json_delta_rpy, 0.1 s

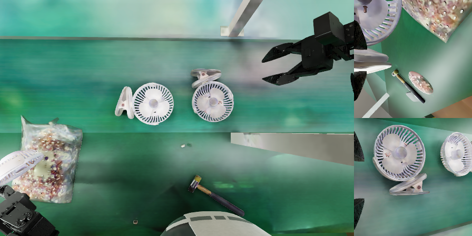R 465 -195 194, -3 55 -84, 100 -4 -6, 51. L 95 605 182, 12 86 -50, -61 46 64, 29. Camera 278 92 782, 7 -3 -100, 0 -100 3

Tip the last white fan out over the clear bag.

{"right": {"grip": 0.57}, "left": {"position": {"x": -5.2, "y": -2.6, "z": -2.8}, "rotation": {"roll": 1.3, "pitch": -2.2, "yaw": -0.1}, "grip": 0.00}}
